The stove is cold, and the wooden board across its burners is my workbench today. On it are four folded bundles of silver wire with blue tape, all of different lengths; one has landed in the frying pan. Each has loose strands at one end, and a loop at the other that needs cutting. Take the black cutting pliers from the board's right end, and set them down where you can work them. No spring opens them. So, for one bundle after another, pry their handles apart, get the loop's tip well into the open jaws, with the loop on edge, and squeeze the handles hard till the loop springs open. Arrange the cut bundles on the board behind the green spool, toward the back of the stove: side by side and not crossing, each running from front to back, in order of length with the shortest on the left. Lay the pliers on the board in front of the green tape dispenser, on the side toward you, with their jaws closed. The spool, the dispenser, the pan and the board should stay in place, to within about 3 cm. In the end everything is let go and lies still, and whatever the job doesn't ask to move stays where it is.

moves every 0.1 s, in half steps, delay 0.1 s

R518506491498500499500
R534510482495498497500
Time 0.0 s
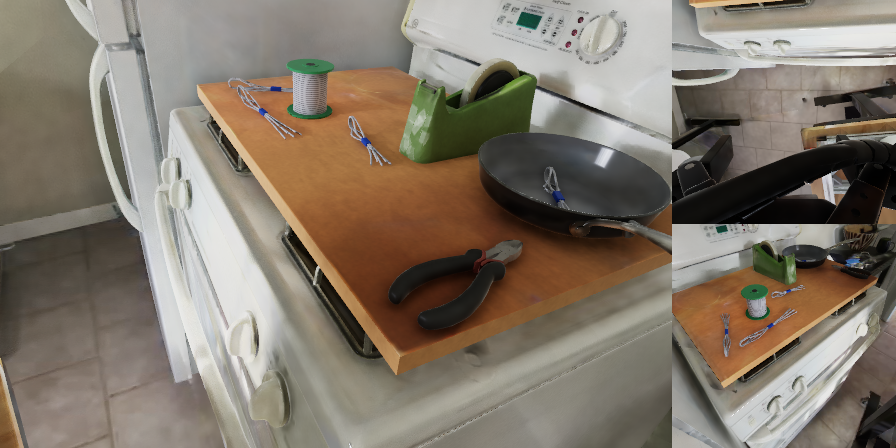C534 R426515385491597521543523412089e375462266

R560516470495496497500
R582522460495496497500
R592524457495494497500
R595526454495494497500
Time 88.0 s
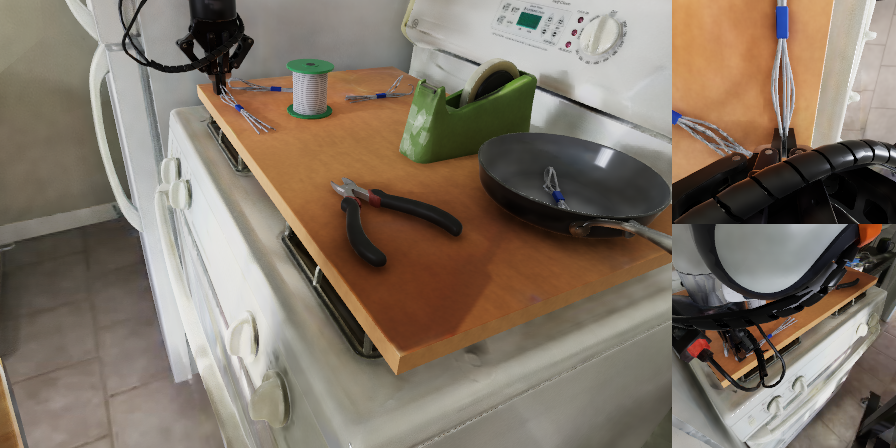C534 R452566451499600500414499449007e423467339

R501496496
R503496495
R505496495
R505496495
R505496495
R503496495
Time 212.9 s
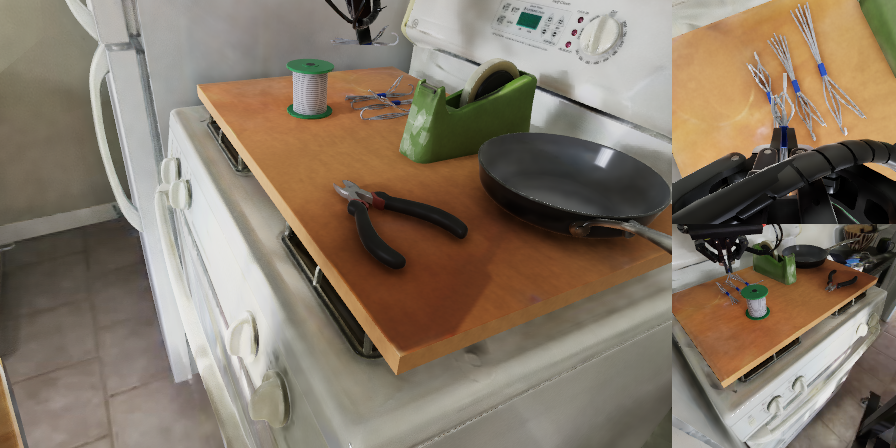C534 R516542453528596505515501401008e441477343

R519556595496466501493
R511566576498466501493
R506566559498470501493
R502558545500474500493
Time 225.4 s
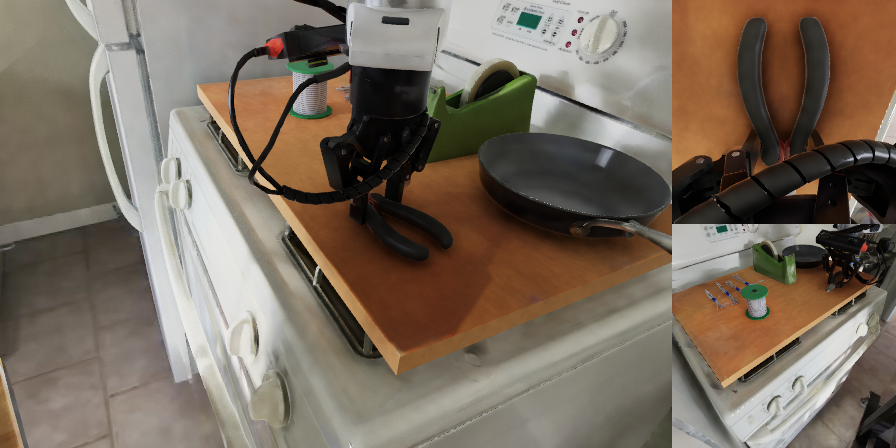C534 R514567356501600501419501442046e420452300

R501496498498500501460
R501496498498500501460
R501496498
R501496498
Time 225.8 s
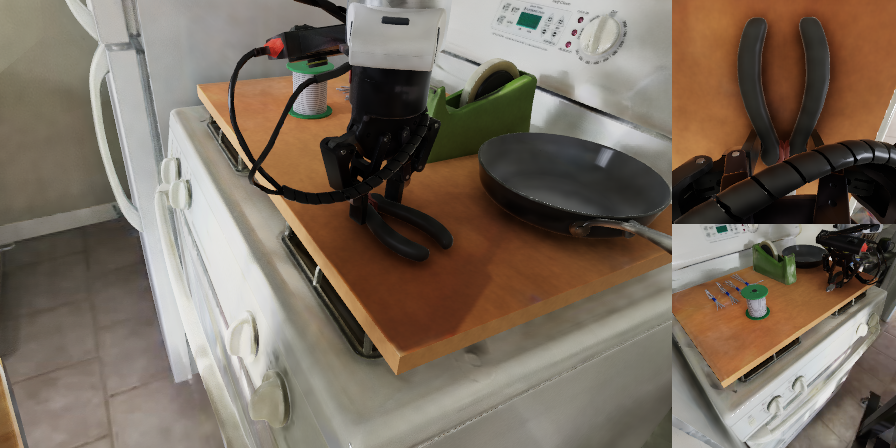C534 R514567356500600501419501442046e420452300

R501496498
R504496499
R502480508
R498462515
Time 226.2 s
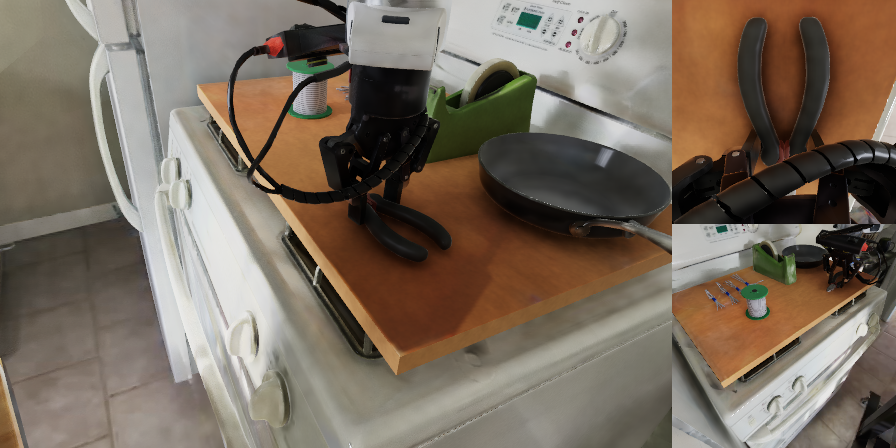C534 R514567356500600500419500442046e420452300

R489460543
R480464568
R471474587
R475486572
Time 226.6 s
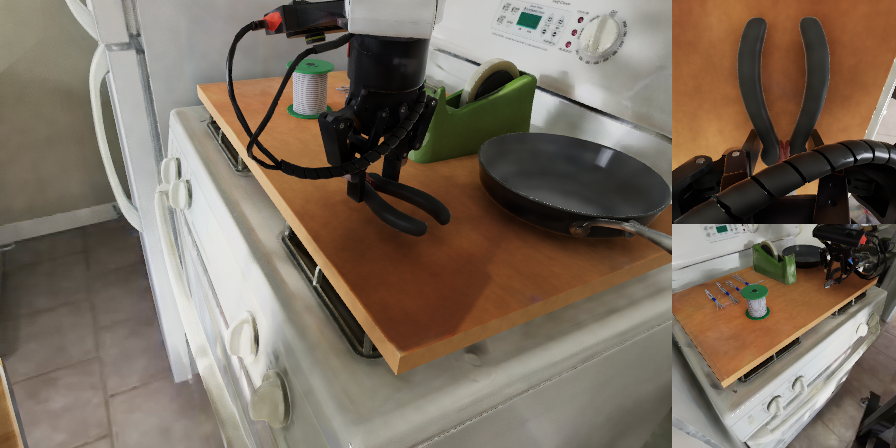C534 R512561362500600500420500440046e419452300

R475496574
R478504577
R480508585501506502490
R483510578
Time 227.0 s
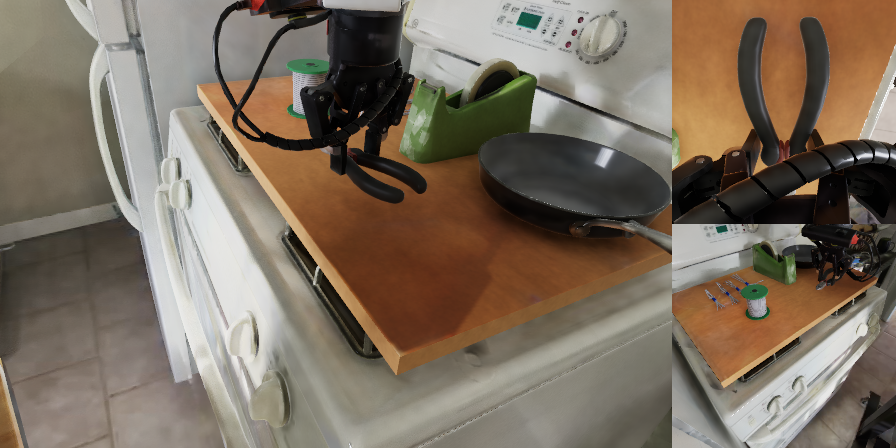C534 R508559372501600500420501440046e419452302

R485516571
R488522562
R491524555
R493522548
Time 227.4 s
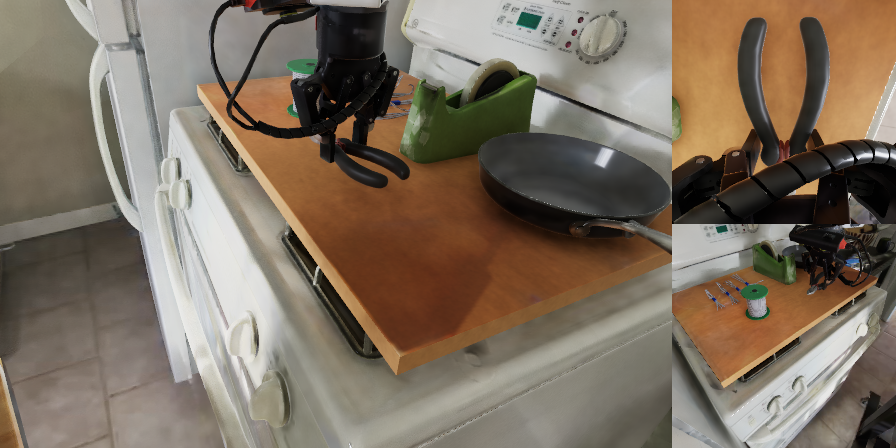C534 R505561380500600500420500440046e421453305

R496520545
R497518540
R499514534
R501518527
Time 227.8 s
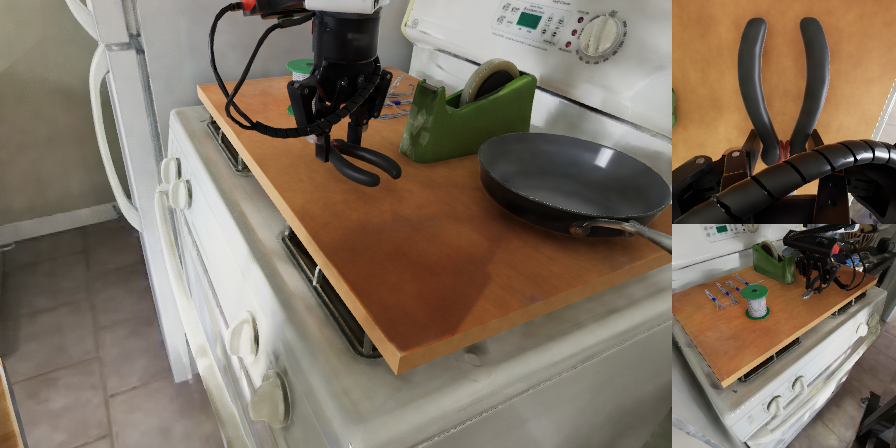C534 R504563383499600499420499440046e423453307

R502522522
R504526522
R504526522501506498490
R504522522503506497490
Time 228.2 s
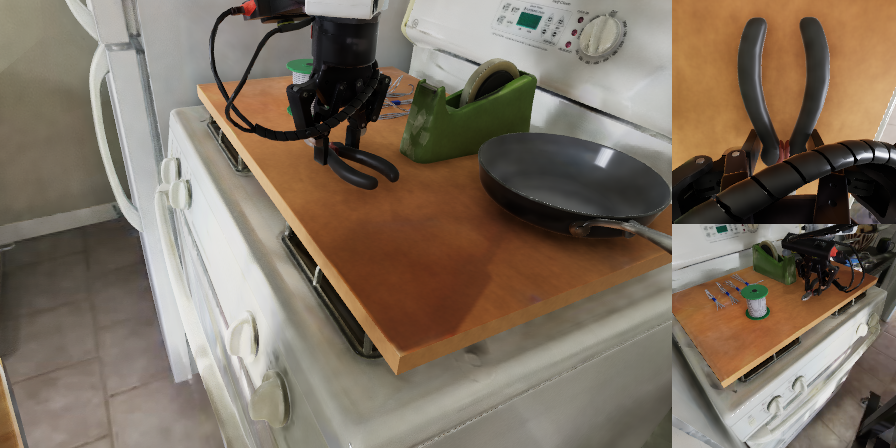C534 R504564384499600499420498440046e423454308

R504516522503504497490
R506512521503504497490
R505510519503504497490
R505510519503504497490
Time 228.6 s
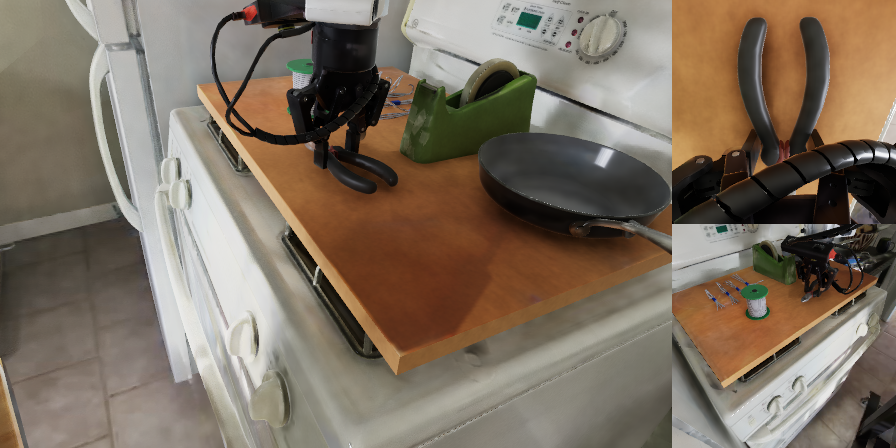C534 R504565384499600499420498441046e424454309

R505510517
R503508512
R504504505
hold
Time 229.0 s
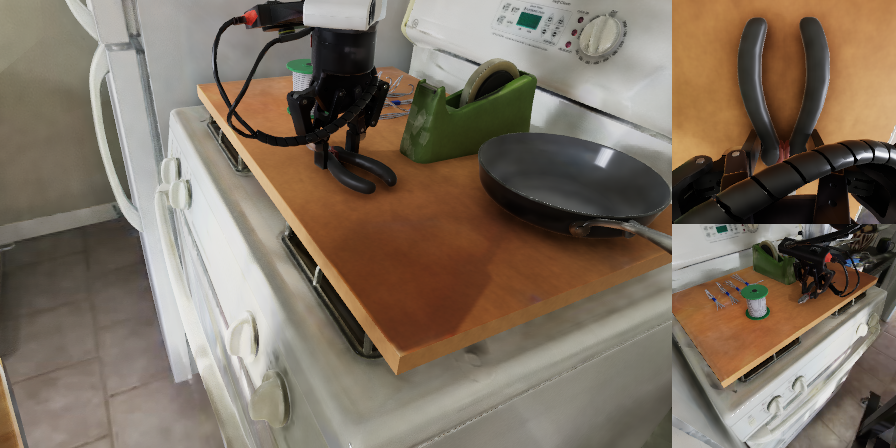C534 R504567387499600500419499442046e425454310

R503498497
hold
hold
hold
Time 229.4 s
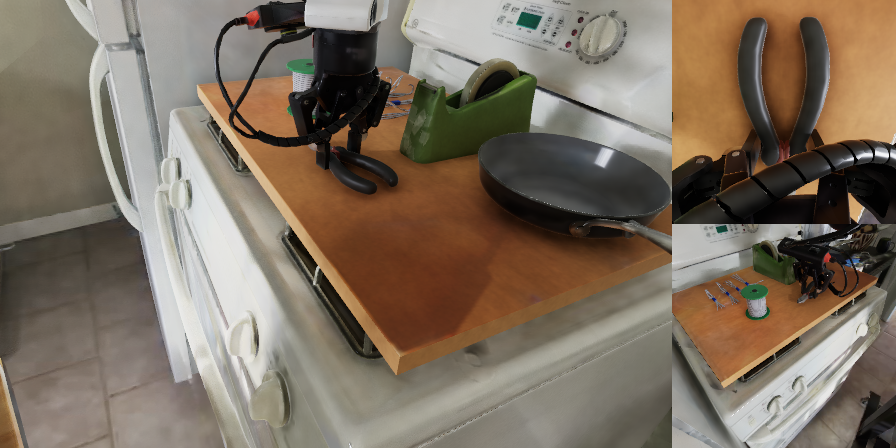C534 R504567386500600500418500442046e425454310

hold
hold
R498498501500500500527
R498498499500500500527
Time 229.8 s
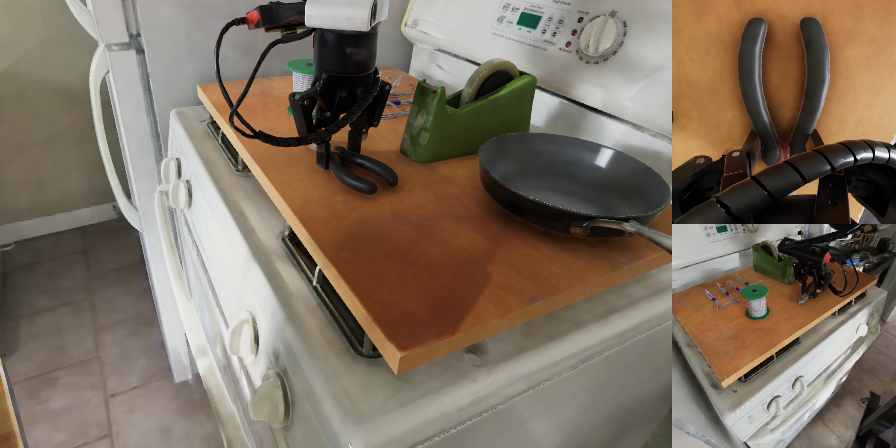C534 R504567386500600500419500442046e425454310

R498498499500500500527
R498500499500500500519
R497502497500500500509
R497502497
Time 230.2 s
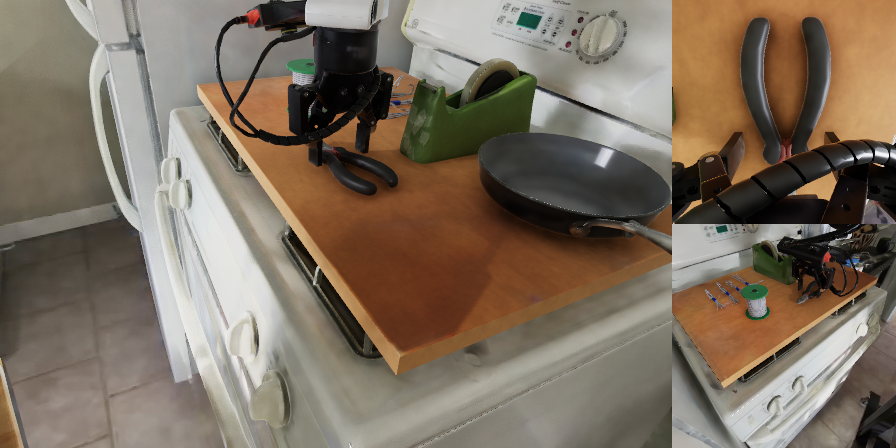C534 R505566387500600500419500442073e425454310

R497502497
R497502497
R497502497
R497502497
R497502497
R497502497
R497480497
R499458498
R497418490500500500507
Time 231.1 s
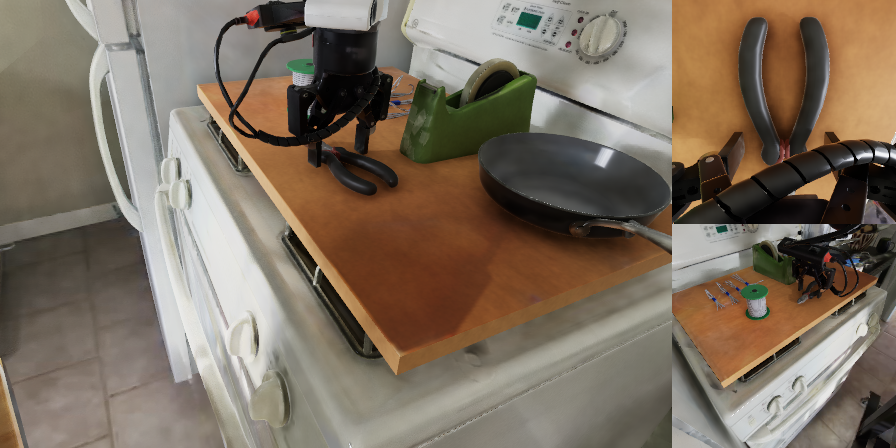C534 R504566387500600500419500442073e424454309

R493386483498500501507
R487372454498500501515
R480372431499500502511
R474402410499498502510
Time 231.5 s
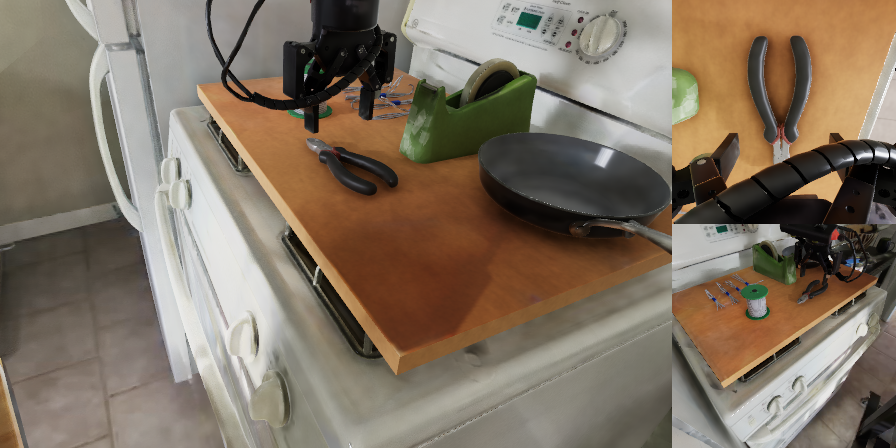C534 R503550383501600500418501443087e418452303

R474430401
R472456402
R475478426
R475488434
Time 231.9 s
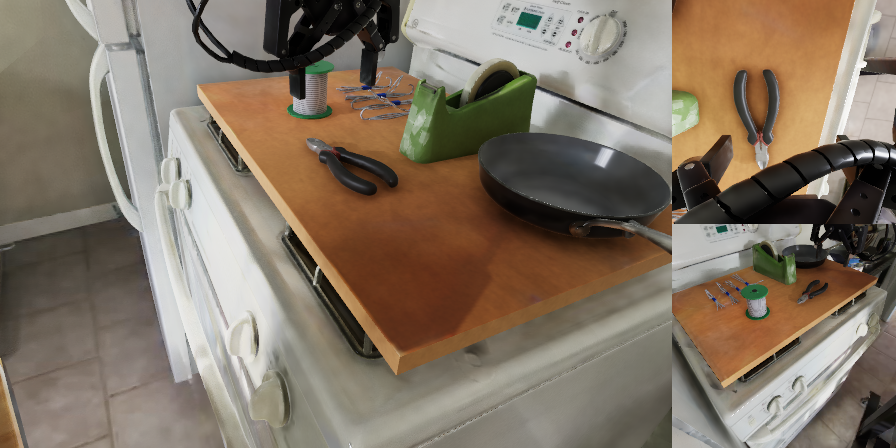C534 R501541372501600501418501443089e410451296

R477492440
R481494441
R484494444
R486494450
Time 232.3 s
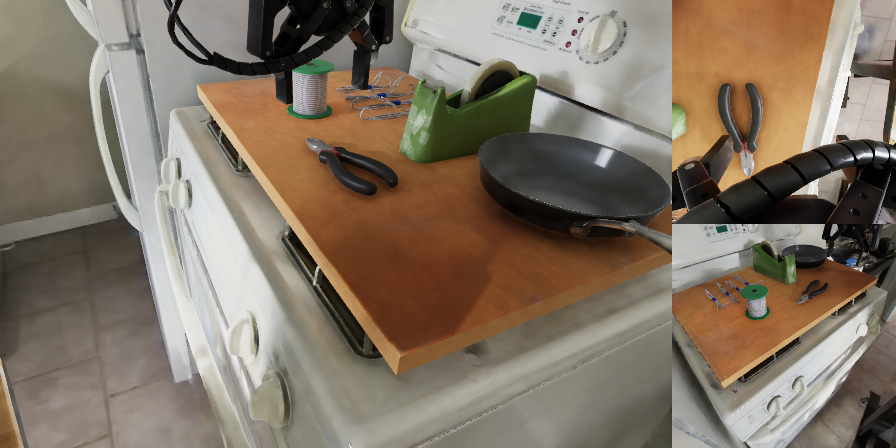C534 R498540363501600501418501443089e405451291

R488494458
R491494469
R492494471
R494496471
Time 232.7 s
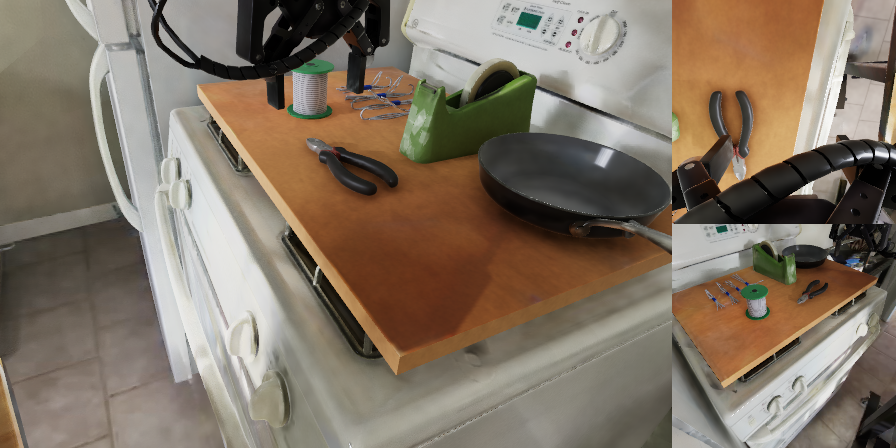C534 R497539360500600501418501443089e402451288

R495496468
R495496466
R495496468
R497496474
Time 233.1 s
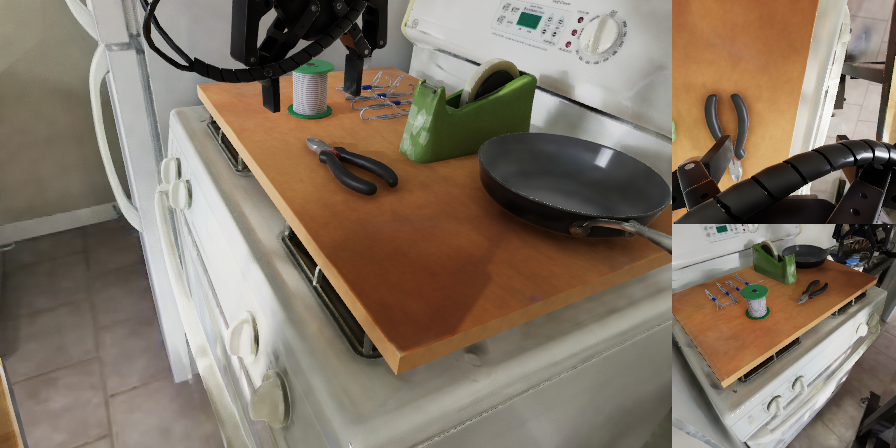C534 R496540357500600502418501443089e401451287

R498496480
R499496484
R502496485496496501500
R502496487
